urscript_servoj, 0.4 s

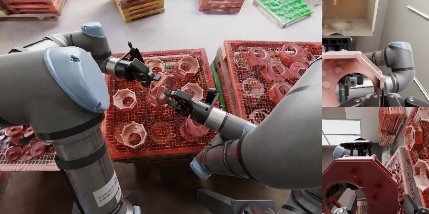R joints -48 -130 -138 80 107 87, 450 27 241, 51 85 -12, -6 -10 -99, 70. L joints -80 -135 -77 -175 44 109, 478 62 322, -47 -82 31, 16 27 95, 5. Camera 184 54 762, 39 -1 -92, -1 -100 1
servoj([-0.8296, -2.2653, -2.4037, 1.4004, 1.8639, 1.5252]) # right
rq_move(52) # right
servoj([-1.3879, -2.3637, -1.3359, -3.0478, 0.7641, 1.9089]) # left
rq_move(240) # left

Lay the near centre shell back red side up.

servoj([-0.8247, -2.2696, -2.3927, 1.3932, 1.8591, 1.5274]) # right
rq_move(53) # right
servoj([-1.3879, -2.3635, -1.3359, -3.0490, 0.7641, 1.9095]) # left
rq_move(255) # left
